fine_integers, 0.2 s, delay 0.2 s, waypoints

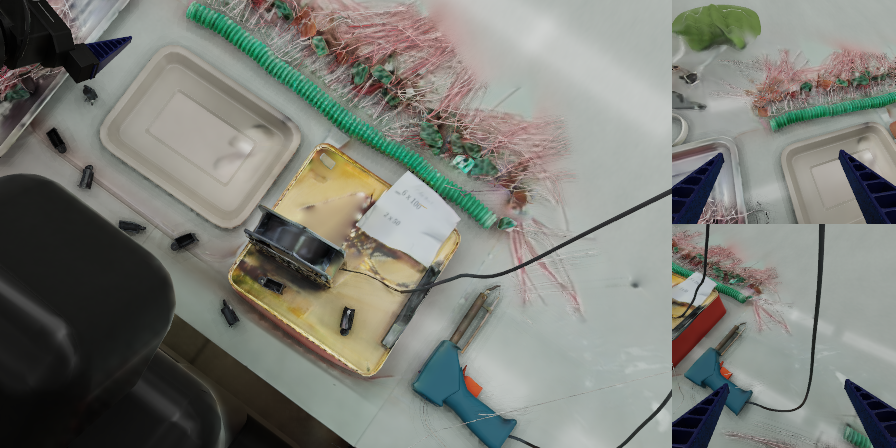R 246 -511 215, 70 41 -59, 51 -86 2, 103. L 347 294 198, 77 -25 -59, -26 -96 7, 103. Camera 156 -201 1197, 14 10 -98, 58 -81 0
24581,-51130,21550,-25136,-7065,-12937,10340,34723,29411,19808,26313,-2972,13280,10340

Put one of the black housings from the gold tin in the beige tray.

24581,-51130,21550,-25136,-7065,-12937,10340,34029,25119,15356,26869,-2402,11204,10340
